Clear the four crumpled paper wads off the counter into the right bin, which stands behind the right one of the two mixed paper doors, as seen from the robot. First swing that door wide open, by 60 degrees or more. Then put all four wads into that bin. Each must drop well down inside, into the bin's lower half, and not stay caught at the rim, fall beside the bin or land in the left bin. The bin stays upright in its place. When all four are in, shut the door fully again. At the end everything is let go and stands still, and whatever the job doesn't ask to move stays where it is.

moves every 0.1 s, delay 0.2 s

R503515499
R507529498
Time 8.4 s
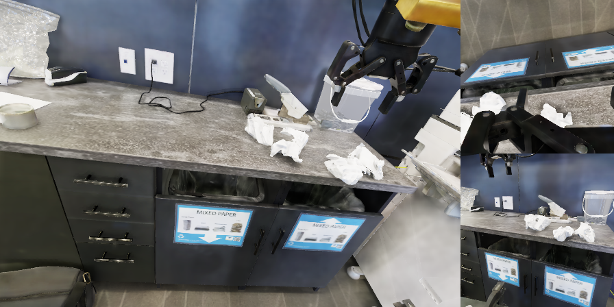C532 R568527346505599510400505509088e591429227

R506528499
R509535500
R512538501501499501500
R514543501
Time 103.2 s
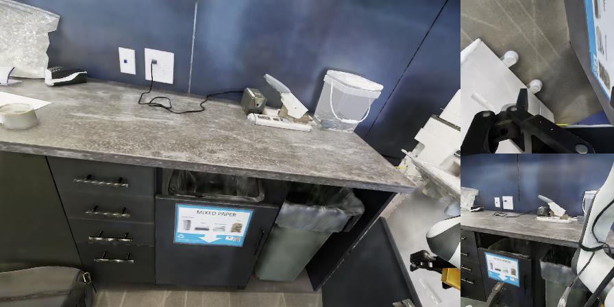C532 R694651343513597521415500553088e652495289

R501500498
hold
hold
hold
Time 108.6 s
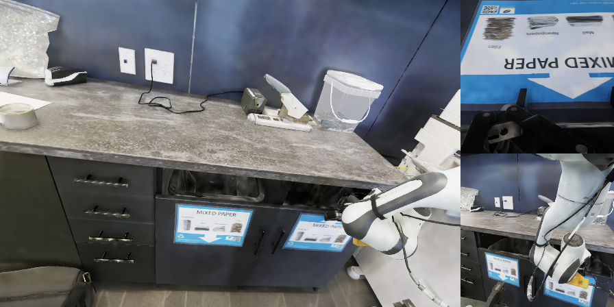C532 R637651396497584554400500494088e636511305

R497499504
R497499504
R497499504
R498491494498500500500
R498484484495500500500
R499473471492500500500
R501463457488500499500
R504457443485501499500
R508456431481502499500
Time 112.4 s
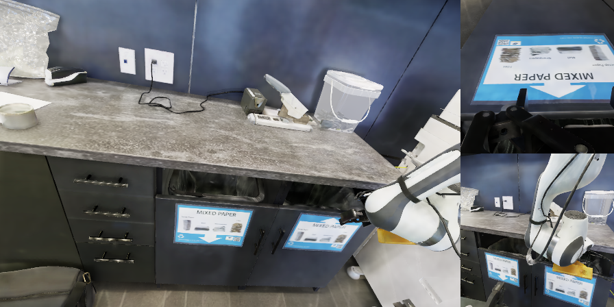C532 R637636378498592538400500494088e633485302

done
